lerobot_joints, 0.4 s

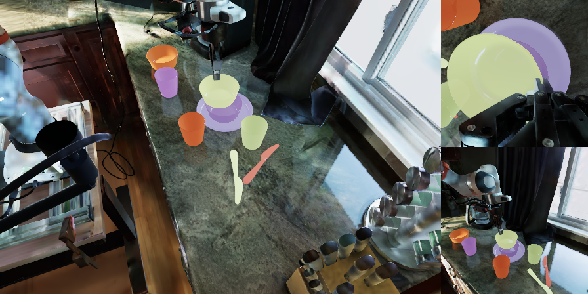R joints 3 6 1 -121 -17 124 26, 545 -5 116, -5 -25 -97, 20 95 -25, 2. Camera 321 -673 670, 20 57 -79, 94 -34 0
{"j1.pos": 3.4, "j2.pos": 6.5, "j3.pos": 1.4, "j4.pos": -121.2, "j5.pos": -17.3, "j6.pos": 123.6, "j7.pos": 26.4, "grip.pos": 3}

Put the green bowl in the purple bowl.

{"j1.pos": 3.6, "j2.pos": 8.7, "j3.pos": 1.5, "j4.pos": -117.7, "j5.pos": -17.6, "j6.pos": 122.5, "j7.pos": 24.7, "grip.pos": 0}
